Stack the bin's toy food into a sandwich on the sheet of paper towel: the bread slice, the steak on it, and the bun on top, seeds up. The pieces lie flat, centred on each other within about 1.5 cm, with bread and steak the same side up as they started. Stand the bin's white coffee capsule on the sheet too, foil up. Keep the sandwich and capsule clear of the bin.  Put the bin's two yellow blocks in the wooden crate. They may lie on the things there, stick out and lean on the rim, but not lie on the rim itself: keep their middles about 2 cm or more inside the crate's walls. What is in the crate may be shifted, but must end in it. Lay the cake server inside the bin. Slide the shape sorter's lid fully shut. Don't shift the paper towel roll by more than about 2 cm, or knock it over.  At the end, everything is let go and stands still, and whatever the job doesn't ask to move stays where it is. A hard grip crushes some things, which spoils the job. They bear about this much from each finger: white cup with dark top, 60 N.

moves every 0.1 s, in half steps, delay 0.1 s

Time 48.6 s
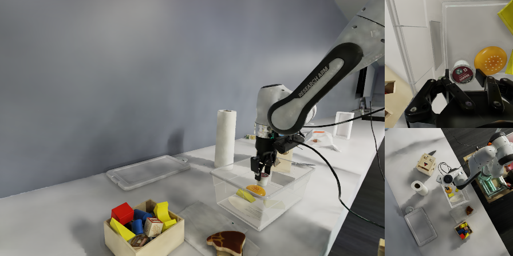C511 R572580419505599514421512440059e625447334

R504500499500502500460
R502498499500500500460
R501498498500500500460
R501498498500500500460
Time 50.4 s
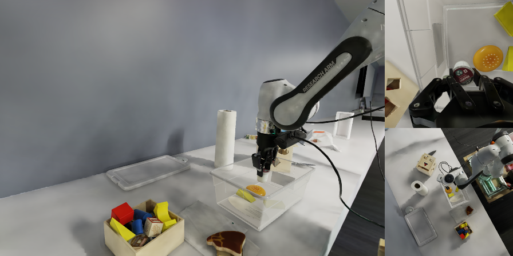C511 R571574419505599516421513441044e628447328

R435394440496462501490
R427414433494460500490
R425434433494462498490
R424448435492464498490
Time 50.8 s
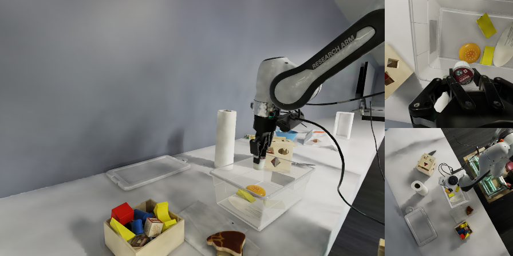C511 R563559411502598518431514429044e634447319

R441464449492472498490
R437470450492472498490
R433474449492470498490
R422472442492466498490
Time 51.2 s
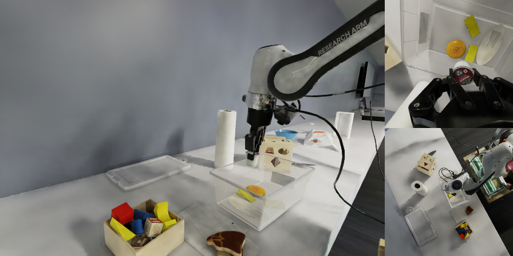C511 R554554404500598518442515420044e636447316

R433476449492472498490
R431478449492472498490
R427480448492470498490
R420480442492466498490
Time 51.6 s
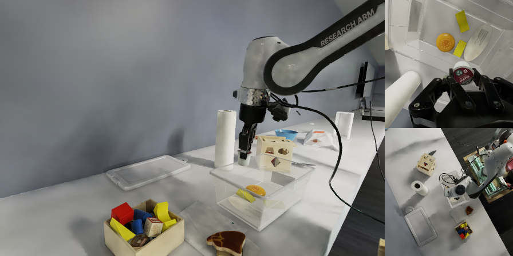C511 R545550396497598518453515413044e636447316

R428486450492472498490
R426488450491472496490
R422488449491470496490
R413488444491466496490
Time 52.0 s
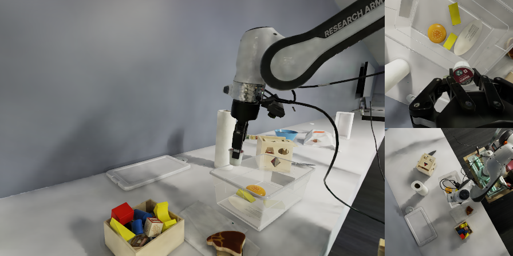C511 R535547389495598519465515408044e635447316

R423490453491472496490
R422496451491472496490
R420502450491472496490
R421516448491470496490
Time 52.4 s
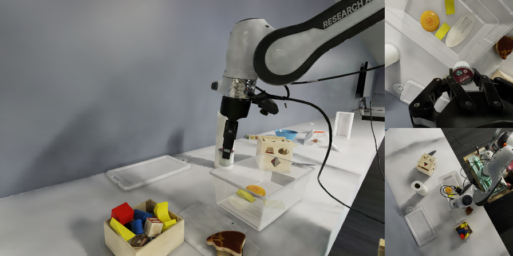C511 R526545382492598518477516404044e632447318

R422526449491470496490
R429544455491470496490
R432556461493470496490
R435574471494468498490
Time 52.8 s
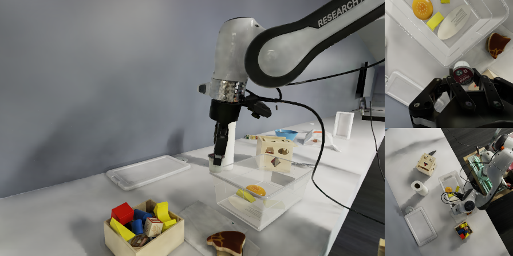C511 R518548375492598516490515402044e627447321

R440588476494466498490
R449592482496466499490
R461596490496474499490
R471592492498480499490
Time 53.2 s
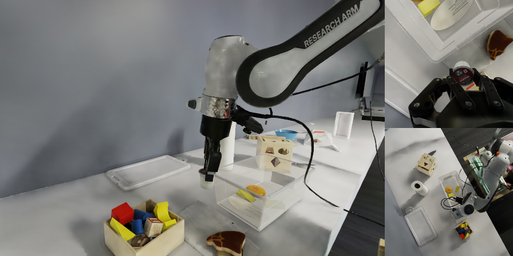C511 R512559371491599513503513401044e621447325

R477582494498486499490
R479568494500488500490
R481556495500490500490
R483548495499492502490
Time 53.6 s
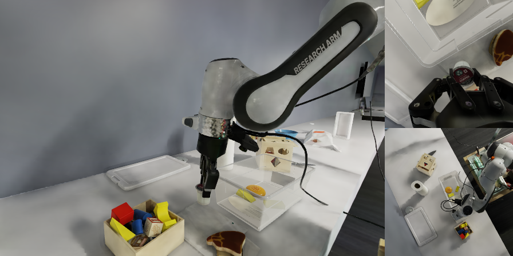C511 R510570370491599512509513401044e615449329

R485540496
R486536496
R488534499
R488530499
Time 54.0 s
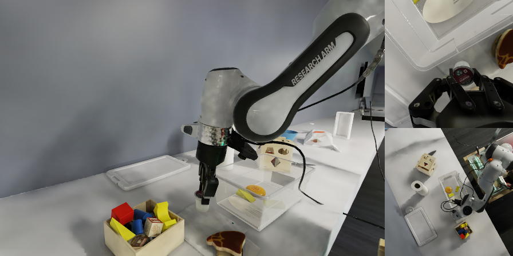C511 R510574370490599511510512401044e612449331

R487530501
R487530501
R489526501
R489522501
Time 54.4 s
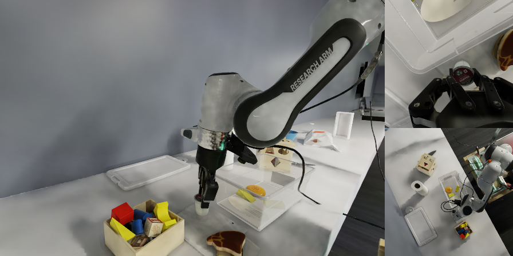C511 R510577370490599511511512401044e611450332

R489518503
R489514503
R489512503
R489512503
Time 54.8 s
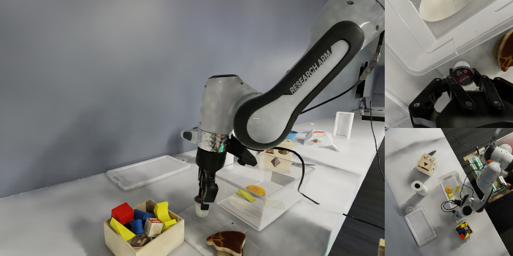C511 R510578370490599511511512401044e610450332

R491512504
R491508502
R494504500
R494500500
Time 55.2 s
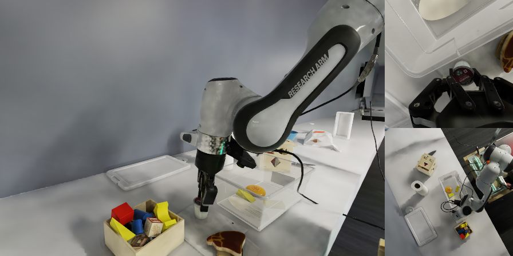C511 R509580370490599511511512401044e609451333

R494496500
R496496501
R500498500
hold
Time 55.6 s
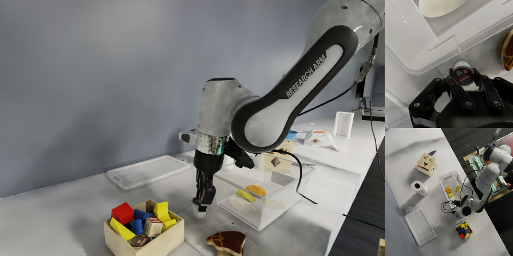C511 R508579370489599511511512401044e609451334

R504500499
R504500499
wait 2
R504500499
R504500499
R504500499
R504508499
R504516499
R504516499
R502512499
R500506500500500500528
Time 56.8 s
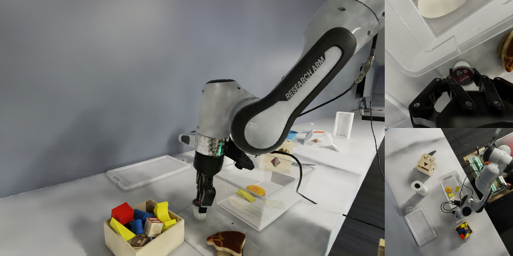C511 R508581370490599511511512401044e608451334

R500502500500500500528
R498500501500500500528
R498500501500500500521
R498500501500500500513
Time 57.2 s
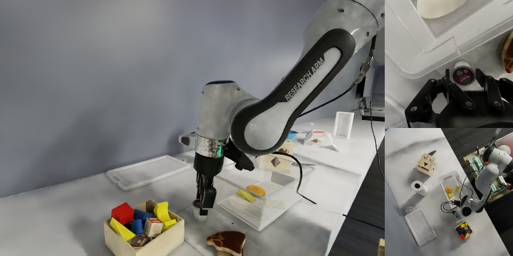C511 R509581370490599511511512401063e608451334

hold
hold
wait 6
R500470500
R502440501
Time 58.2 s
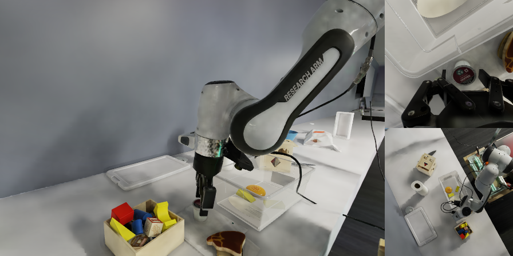C511 R508581370490599511511512401071e608451334

R504394499499502498500
R510356494497504497500
R519352491495504495500
R528364489493504494500
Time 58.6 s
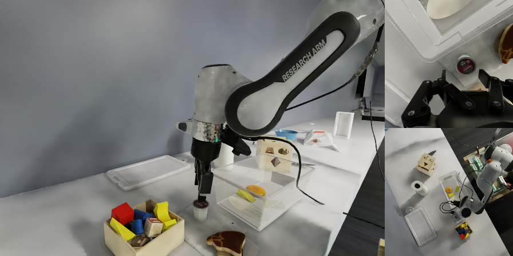C511 R507569372492599512509512401071e612450332

R540396490494504492473
R546422491492502492473
R558444499492502492475
R566454501489502493485
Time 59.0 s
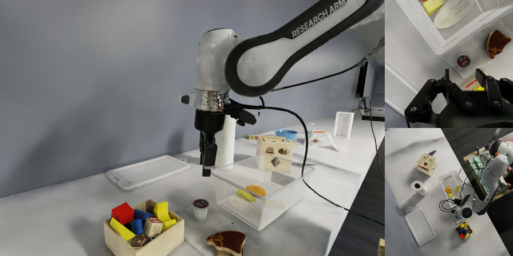C511 R511553372496599511505512401055e619448326

R583466507489504493494
R597474509487504493500
R594484506489504493500
R600496505489504493500
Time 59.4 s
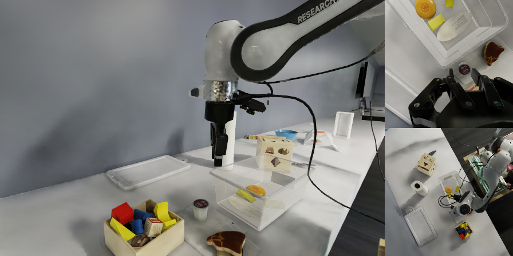C511 R520548376501600508502508400044e624447324

R602506504489504493500
R609512504489506493500
R591512499491504496500
R591514499490504497500
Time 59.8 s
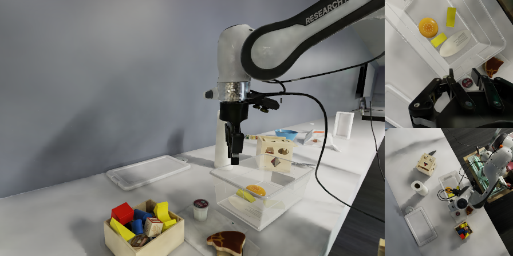C511 R533549379506600505498506400044e629447322

R595516500490504497500
R603520502489504495500
R589516500490504497500
R587522500490504497500
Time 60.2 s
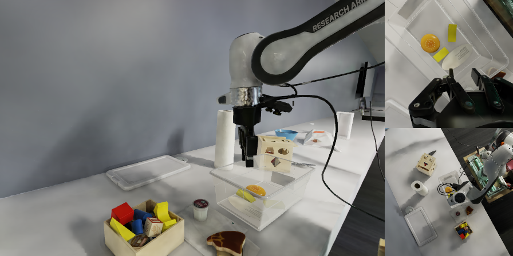C511 R545552382510599502494503400044e633446320

R587528500491504496500
R595536500489504495500
R593546501489504495500
R582550503491504496500
